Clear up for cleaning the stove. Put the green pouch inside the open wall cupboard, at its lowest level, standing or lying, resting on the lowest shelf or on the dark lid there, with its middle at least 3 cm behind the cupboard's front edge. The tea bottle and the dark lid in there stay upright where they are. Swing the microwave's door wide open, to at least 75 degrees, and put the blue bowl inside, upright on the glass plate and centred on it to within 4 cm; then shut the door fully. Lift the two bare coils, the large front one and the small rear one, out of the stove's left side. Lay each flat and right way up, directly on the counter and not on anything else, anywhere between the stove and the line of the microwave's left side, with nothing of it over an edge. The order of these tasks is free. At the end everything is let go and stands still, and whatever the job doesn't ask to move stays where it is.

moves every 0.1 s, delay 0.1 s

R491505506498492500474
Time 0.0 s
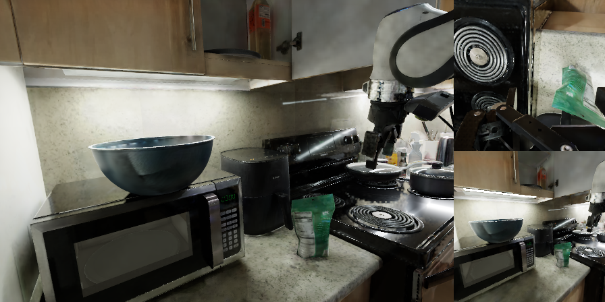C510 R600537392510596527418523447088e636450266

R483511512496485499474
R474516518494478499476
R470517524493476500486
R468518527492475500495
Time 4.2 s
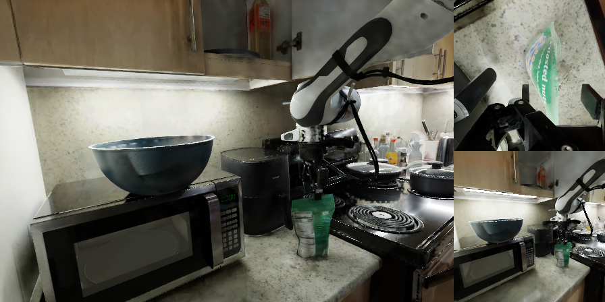C510 R565569415502600498511498401061e607452317

R499519502503499502500
R499515501503499502500
R499514500503499502500
R500514500503499502500
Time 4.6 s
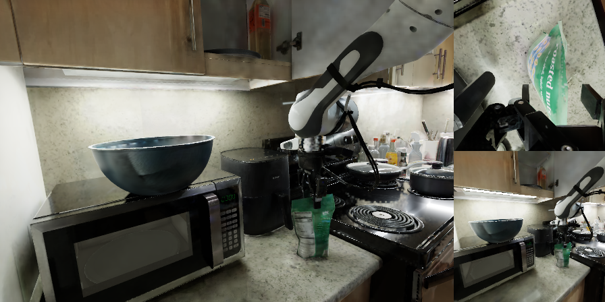C510 R565574416502600498512498401061e605454319

R500514500502499502500
R500514500
R500514500
R500512501503500501500
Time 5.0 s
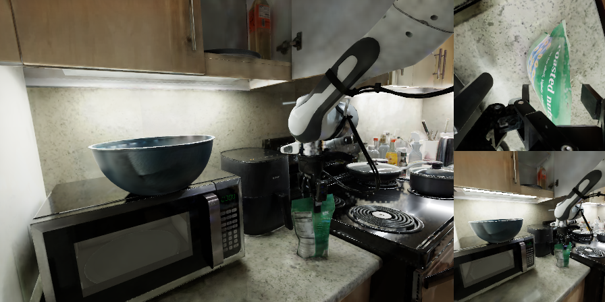C510 R565577416501600498512498401061e604454320

R500509501503500501500
R500506500503500501500
R500504500503500501460
R500503500503500502460
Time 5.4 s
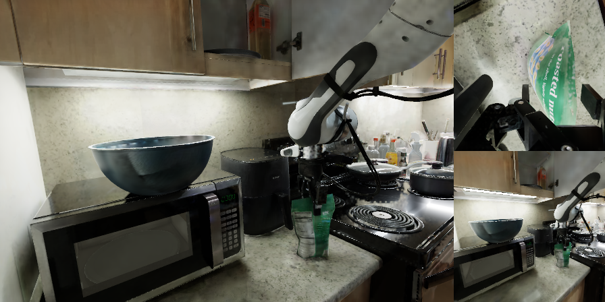C510 R565579416502600498512498401060e603455321

R500503499503500502460
R500502498502500501460
R500501497501500501460
R501498498500500501469
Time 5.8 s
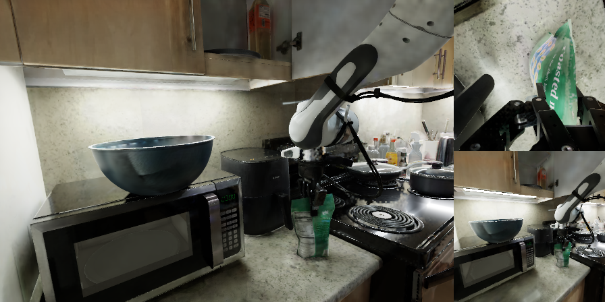C510 R565580416501600500513500401022e603455321

R501497499500500501478
R501497499500500500485
R501497499500500500485
R500497499500500500485
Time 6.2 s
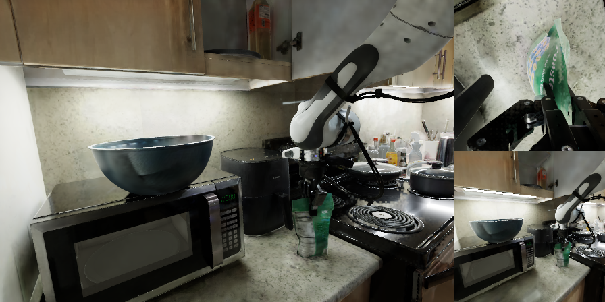C510 R565580416500600500512500401015e604455321

R500497500
R500497500
R500498500
hold
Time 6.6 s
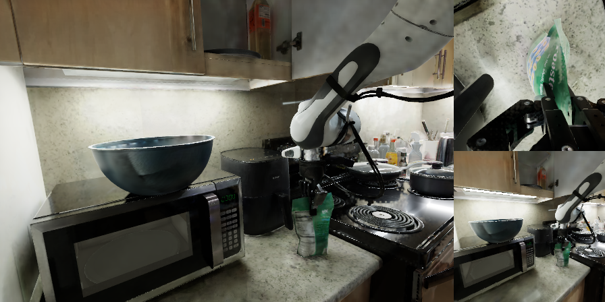C510 R565579416500600500512500401015e604454320

hold
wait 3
R500476499
R501453499501499500490
R502431495505496501490
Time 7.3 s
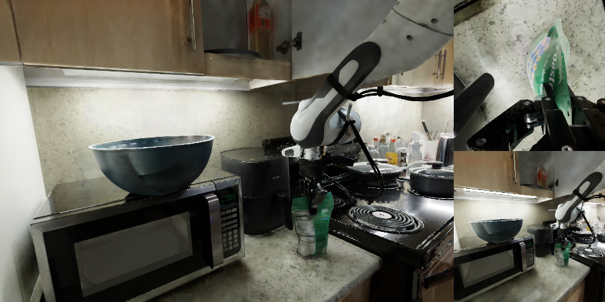C510 R565576416500600500513500401015e606453318

R503419491509493503490
R506416483513490504490
R508419474516487506490
R509424469517484506490
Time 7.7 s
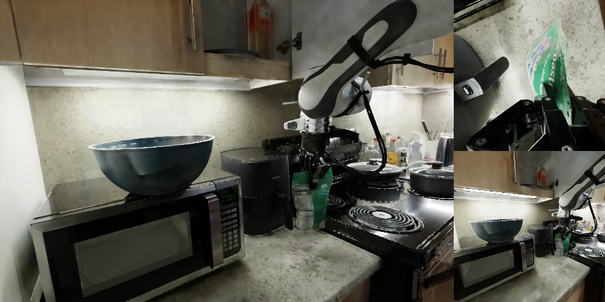C510 R565552415495599512521513403015e616448305

R509426468519483507490
R508427470520483508490
R507428472521483508490
R504427474522484509490
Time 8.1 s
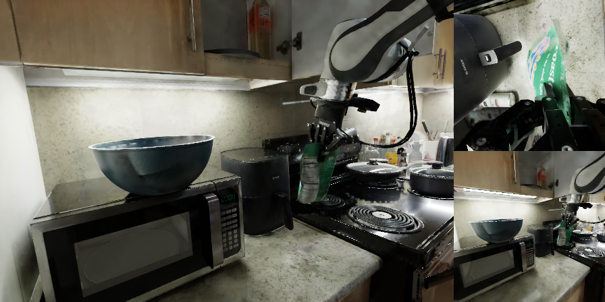C510 R568529407485595528535532412014e632447285

R501427477522485509490
R497426479521487509490
R494426482521488510490
R490425486521490510490
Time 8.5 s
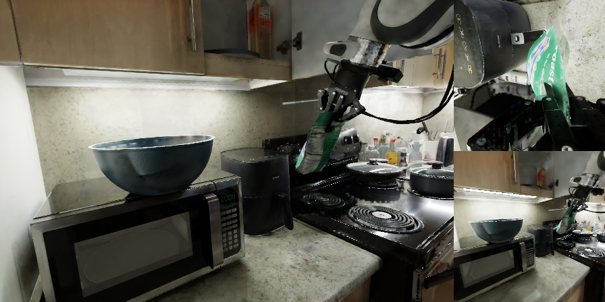C510 R569506401473585545542552426014e645451269

R487425489520492511490
R483425492520495511490
R480424495519496511490
R477424498519498512490
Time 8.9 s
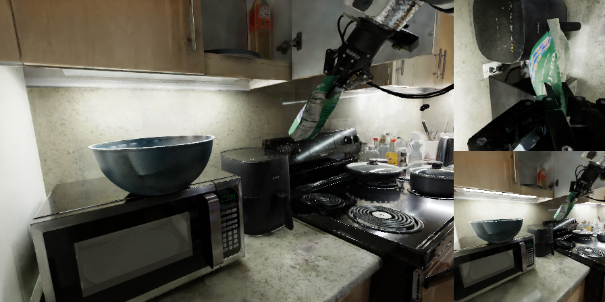C510 R566484397461571559540570441013e653457261

R476422500518499513490
R475419502518500513490
R474418503517500513490
R474417504517500514490
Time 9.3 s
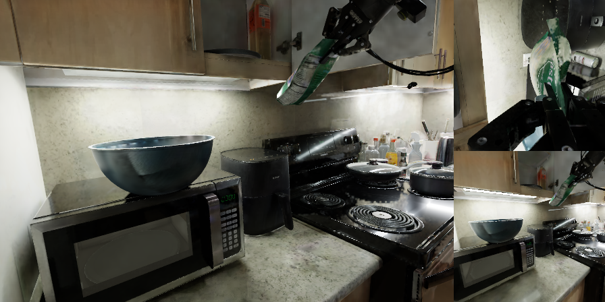C510 R559459394452551571530586459013e655459257

R473417505517500514490
R473418506516500514490
R472420508516501513490
R468429519513501512490
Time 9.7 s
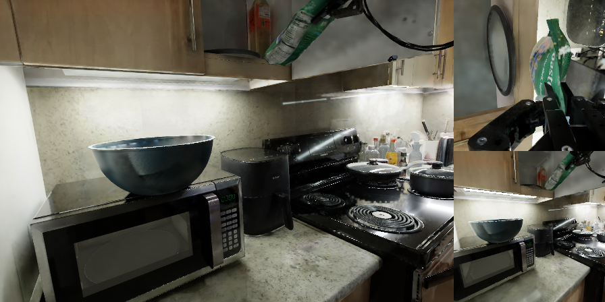C510 R555439392447534578521594473013e654458257

R465438530511501510490
R463456544507501507490
R461469553505502505490
R463478555503502504490
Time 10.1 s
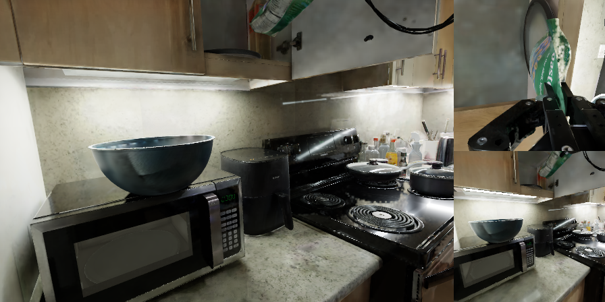C510 R547425396444522580514597483013e648455262

R462484557501502503490
R463487557501502503490
R463488558
R470489549
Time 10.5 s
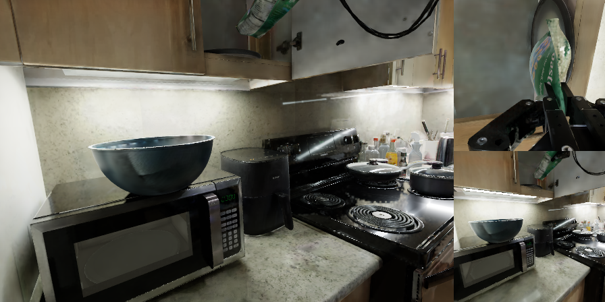C510 R538424407444521580514598483013e640449272

R470490550500501502490
R469491551
R466491555
R469492547
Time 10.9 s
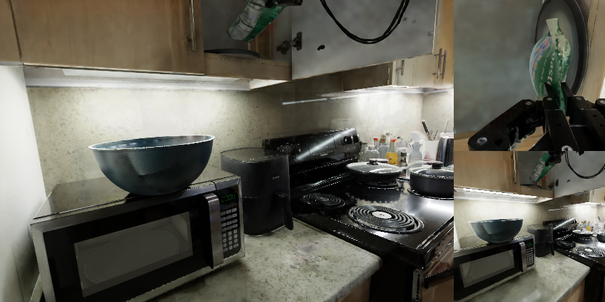C510 R532424418445522581514598483013e632447281

R466493548
R463492549
R461492552
R465493545
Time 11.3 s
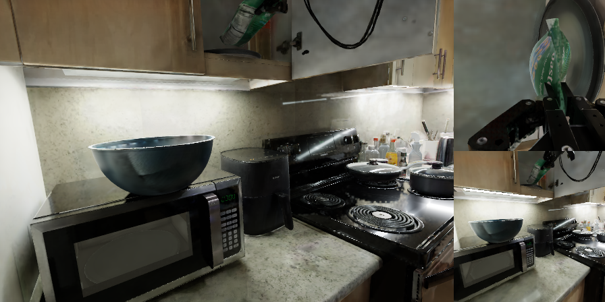C510 R526424427446522581513597482013e625446290

R464494546501500501490
R462494548
R460494551
R465496544
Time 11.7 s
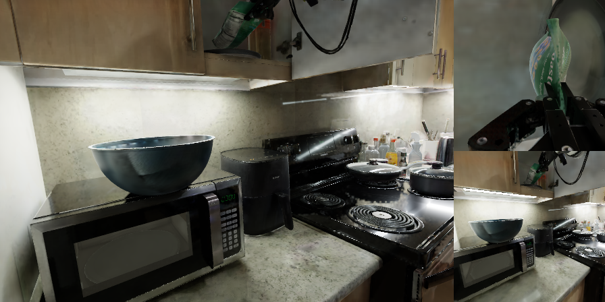C510 R519423437446522581512598482013e617447299

R464499544500499500490
R465500542
R466501540499499499490
R470500535
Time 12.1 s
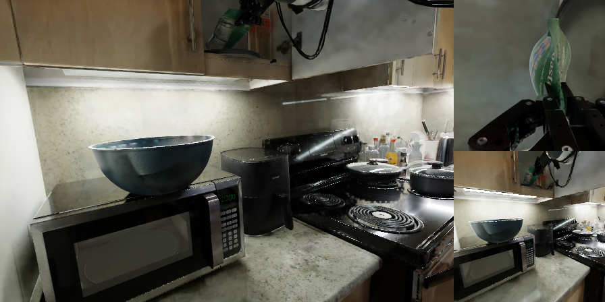C510 R512423446445522581512598481012e609449308

R476506528499500498490
R482511522
R486514517498500498490
R489512514
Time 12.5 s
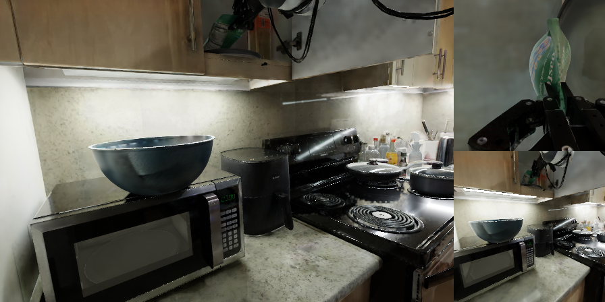C510 R508425451445524580514597481012e605451312

R491511512
R491510511
R491512511498500499490
R491515510
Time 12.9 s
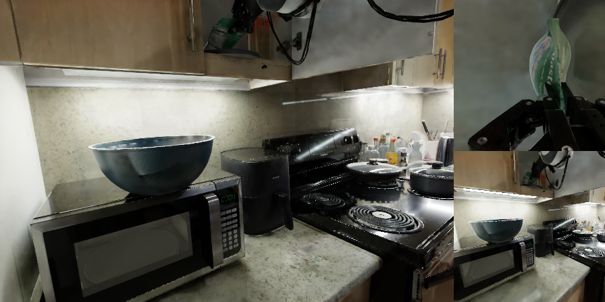C510 R508427451446525580514597480012e604451313

R491516510497500498490
R492515510
R493512509
R493509508
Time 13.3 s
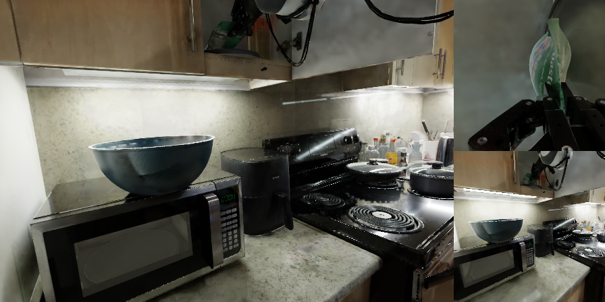C510 R507429452446527580515596478012e604452313

R493508508499500500516
R493508508499500500516
R493508508499500500516
R493508508499500500508
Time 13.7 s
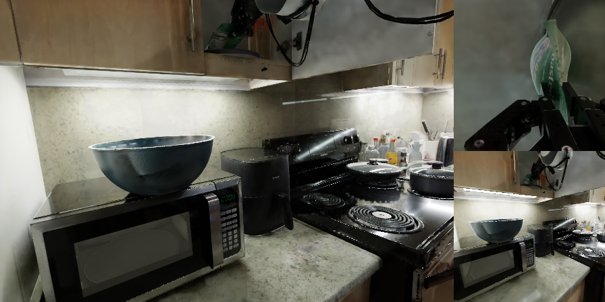C510 R507429452446527580515596478028e604452314

R493506507
R494504505
R495501502
R497499500
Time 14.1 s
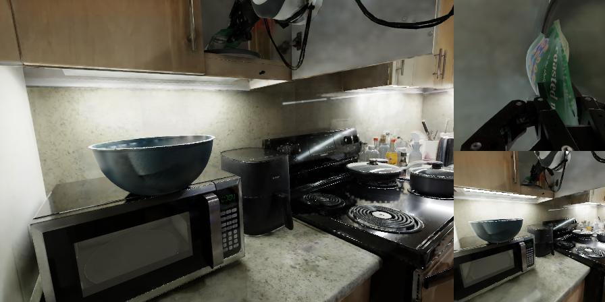C510 R506432454446527580515596477028e602453315

R500498499
R501498498
R502499498
R502501498
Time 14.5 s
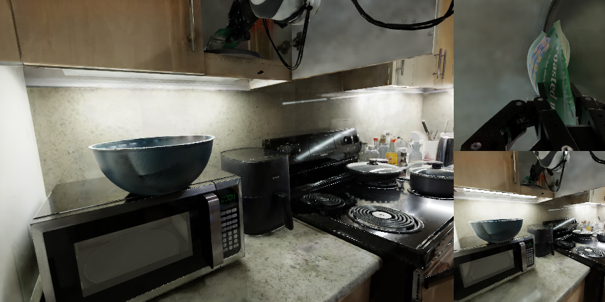C510 R505431454446527580515596478028e602453315

R502501498
R501501498
R501501498
R501501498
R501501498
R501501498
R501500498
R501500498
R501500499
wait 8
R509499487499501499500
R516497474497502498500
R522495465496502497500
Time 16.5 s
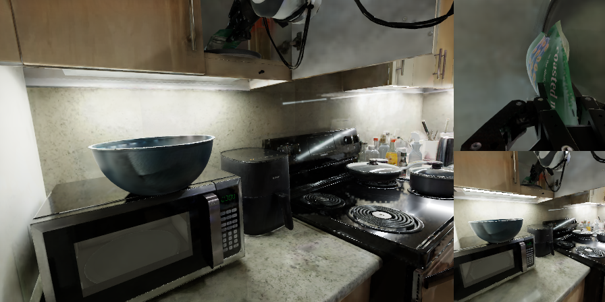C510 R507430451447529580517596477028e605451312

R527494457495503498500
R530494454494504498500
R530497456494504498500
R529498456494504498500
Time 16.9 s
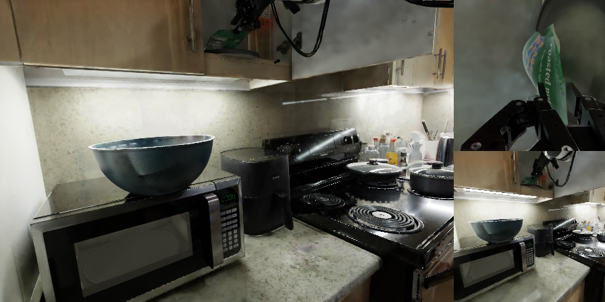C510 R514428441450534580519594472028e612448304

R528499456494504498500
R525499457495504498500
R524499456495504498500
R524499456495504498500
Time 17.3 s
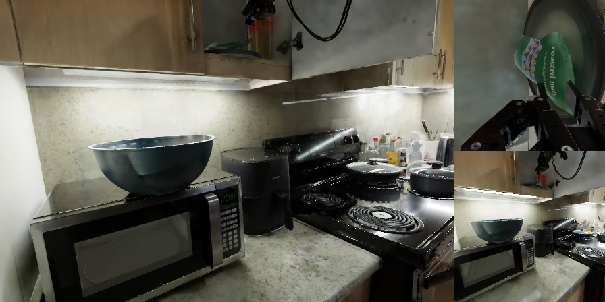C510 R522426429453539579521592466028e621446295

R523499459495504498500
R522509462494507500500
R520519464493509502500
R514521474495509502500
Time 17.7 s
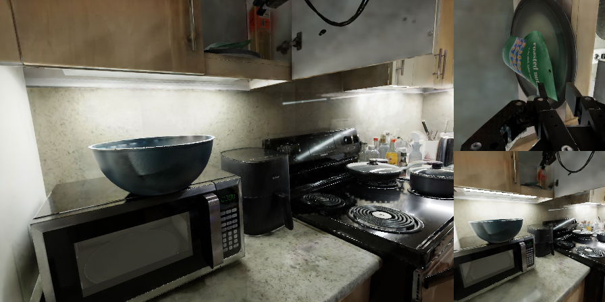C510 R529427416457545578520589459028e628446286

R510530482495510503500
R507536488494512505500
R505543491493513506500
R504532494496511505500
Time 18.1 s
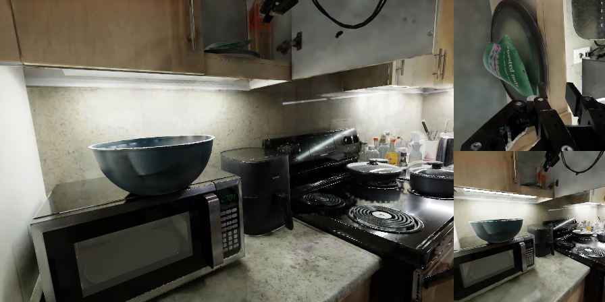C510 R531438410462550578513586451028e632446280

R504531494496511505500
R504532493496512506500
R504537492495513506500
R503529495497510505500
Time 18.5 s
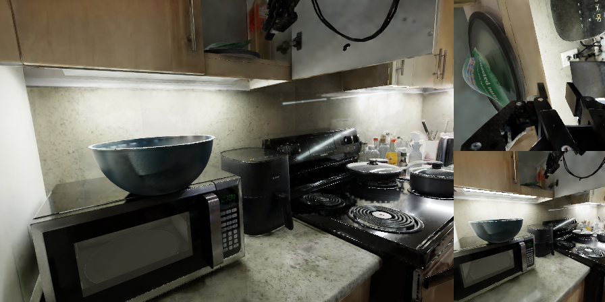C510 R531450407468554578505583444028e632447277

R503530495497511505500
R504532494496512506500
R503536493495513507500
R503528495497511506500
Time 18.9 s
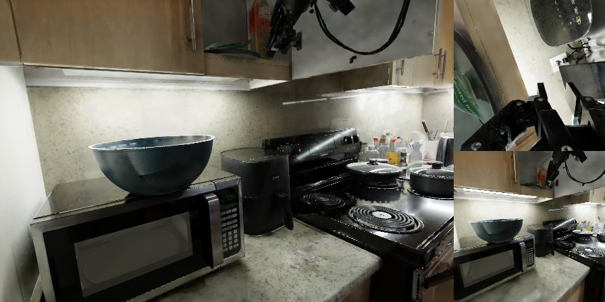C510 R532462404473559576496579438028e632447274

R503529495497511506500
R503530495496512506500
R503535494496513507500
R502526496497511505500
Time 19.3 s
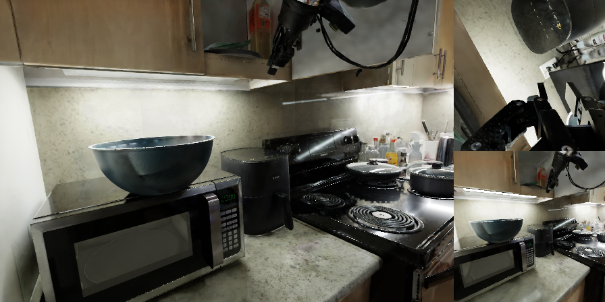C510 R532474401478563575485574434028e631448272

R503528496497511505500
R503530495497512506500
R503535494496513506500
R502526496497511505500
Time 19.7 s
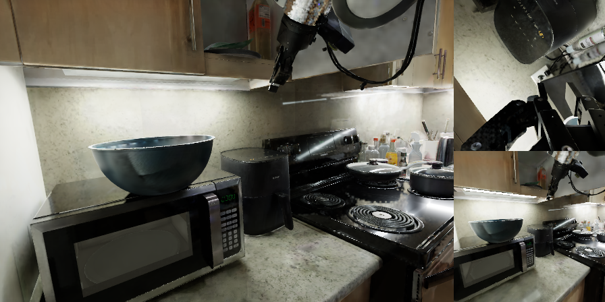C510 R533485398482567572475568431028e630448270

R502527496497511505500
R502529496497512506500
R502535495496513507500
R501526497497510505500
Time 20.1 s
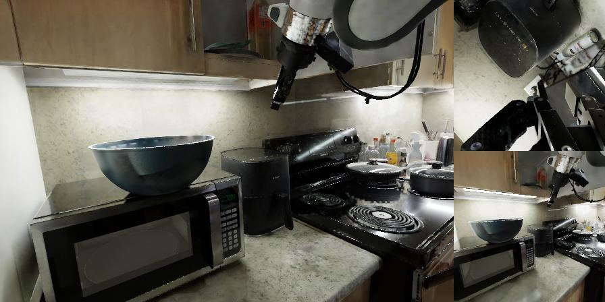C510 R534497395486570570465562430028e629448270

R499527496497510506500
R497529496496511507500
R495535495495512507500
R494527497497509506500
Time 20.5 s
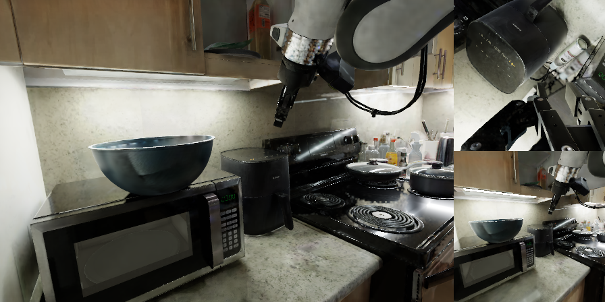C510 R535508392490574567456557431028e628448269

R490529497497509507500
R487531496496510508500
R485536493496511509500
R485526497497508508500
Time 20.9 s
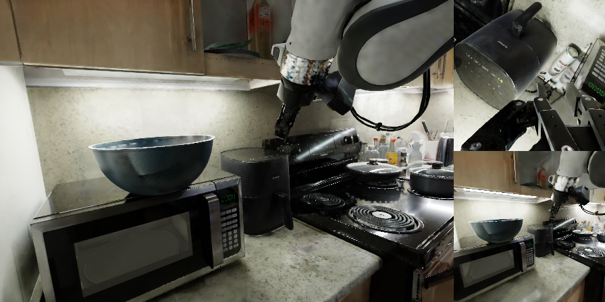C510 R535519388494577563447552433028e626448269

R482526496497507509538
R479527495497508510538
R476533491497509511536
R478525495498507509527
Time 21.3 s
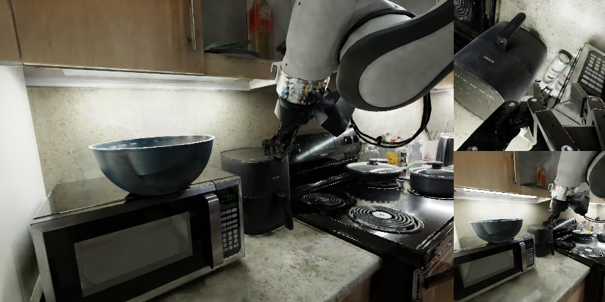C510 R533529384495579561439546436048e623448271

R476526494498506509518
R473526493498507509509
R470530489498508510500
R473523493499506509500
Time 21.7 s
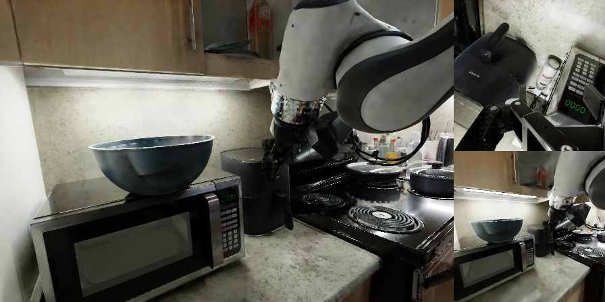C510 R529538378496581558432540439066e620447273

R471524493499505509500
R470525492499506510500
R466530488499507510500
R470524491499505509500
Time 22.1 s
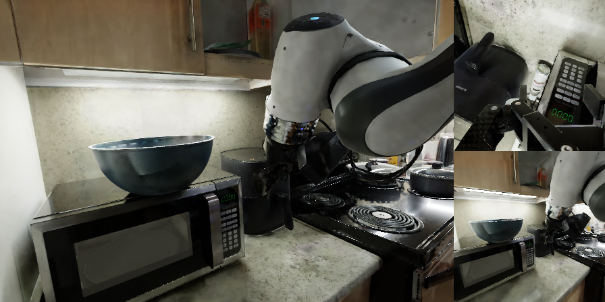C510 R524548372496582557425535444066e616447276

R465524492498505511500
R460524494498505513500
R459522496498505514500
R450518503498504517500
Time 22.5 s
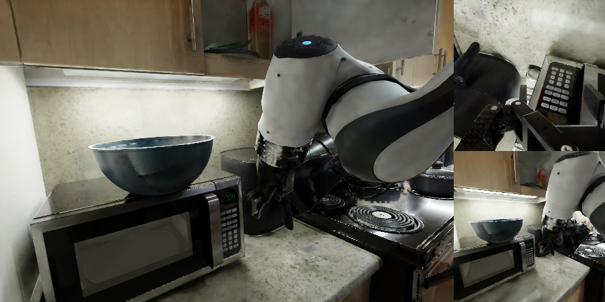C510 R519555369493582557420530448066e612447281

R444510511498503519500
R445505515497502519500
R448501517497501519500
R452498517497500517500
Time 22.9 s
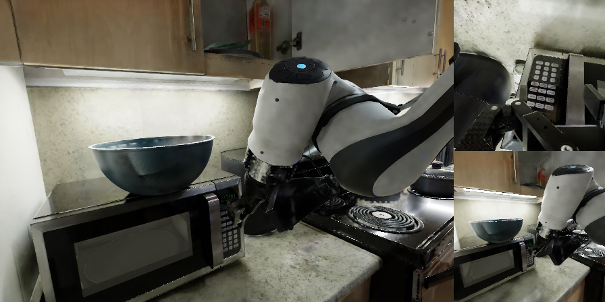C510 R510559370485580557415519450066e608447289

R457496516497500515500
R461494513497499514500
R464493511497499512500
R468493510498499511500
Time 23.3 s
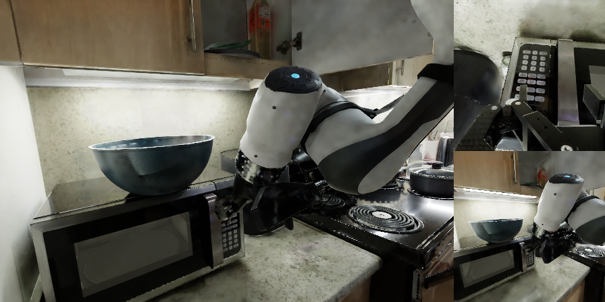C510 R503559374478579557414511450066e606448297

R471493509498499511500
R472493509498499510500
R473494509498499510500
R474494509498499510500
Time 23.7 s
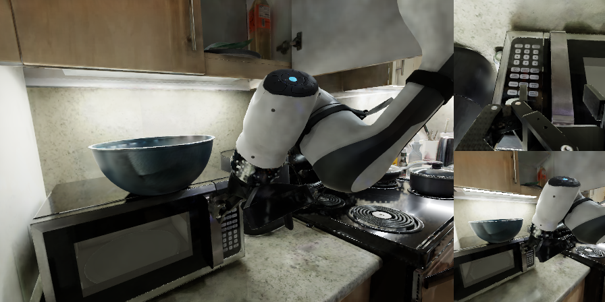C510 R500559375474578557414508450066e605448300

R477494508498499509500
R481494507498499507500
R483494506498499506500
R484493506498499506500
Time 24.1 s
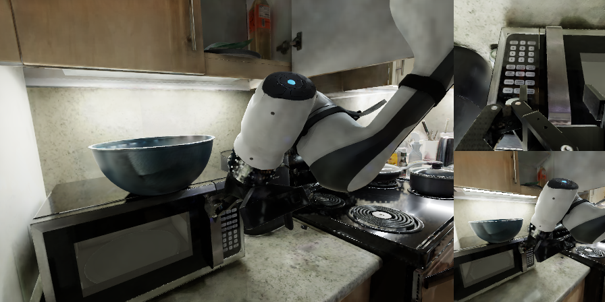C510 R498559375473577557413506450066e605449303

R484493505498499506500
R484494505498499506500
R487495505498499505500
R491498503498500503500
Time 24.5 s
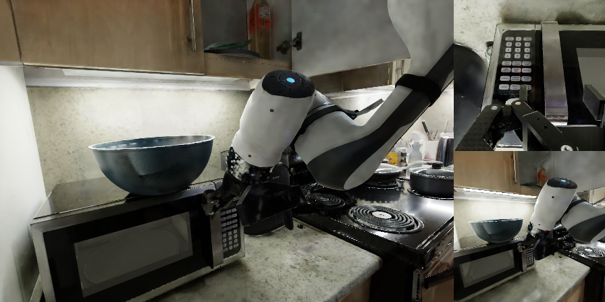C510 R496557376469577556414502450066e605449304

R495500501
R497500499
R499500498
R500499498
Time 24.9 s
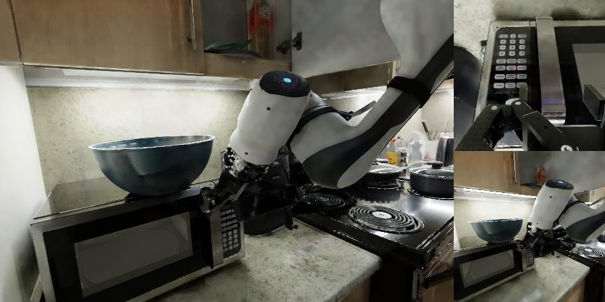C510 R494557377468577555414500450066e605450306

R502499499
R502499500
R503499500
R503499500
R502499500
R502499500
R502499500
R502499500
R502499500
R502499500
R502499500
R502499500
R502500500
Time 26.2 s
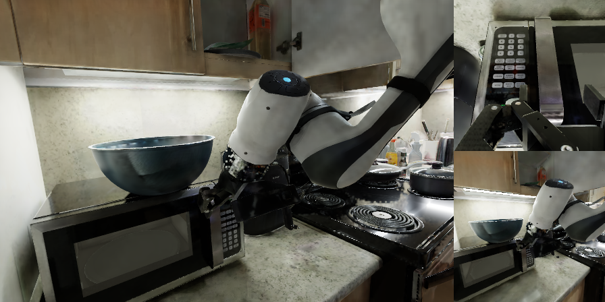C510 R494557377468577555414500450066e605449306

R502501499
R502501499
R502501499
hold
hold
